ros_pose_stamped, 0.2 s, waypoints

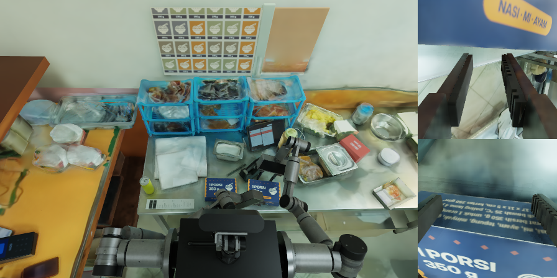R 437 -228 55, -23 26 -94, -13 -96 -24, 65. L 305 -202 49, 10 -70 -71, 7 -70 71, 21. Camera -116 42 1284, 56 3 -83, 3 -100 -1
right_pose: {position: {x: 0.4373, y: -0.2278, z: 0.0545}, orientation: {x: -0.983, y: 0.049, z: 0.122, w: 0.126}}
right_gripper: {position: 0.0646}
left_pose: {position: {x: 0.3052, y: -0.2022, z: 0.0493}, orientation: {x: 0.922, y: 0.052, z: 0.034, w: 0.382}}
left_gripper: {position: 0.0212}

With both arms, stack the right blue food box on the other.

right_pose: {position: {x: 0.4337, y: -0.2264, z: 0.0722}, orientation: {x: -0.980, y: 0.049, z: 0.142, w: 0.128}}
right_gripper: {position: 0.0641}
left_pose: {position: {x: 0.3092, y: -0.2023, z: 0.0700}, orientation: {x: 0.917, y: 0.061, z: 0.050, w: 0.390}}
left_gripper: {position: 0.0218}
